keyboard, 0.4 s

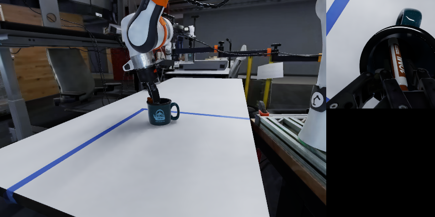R -29 206 701, 24 97 5, 22 -1 -98, 30. Camera 275, -1 29 96, 100 3 0

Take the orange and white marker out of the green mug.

-
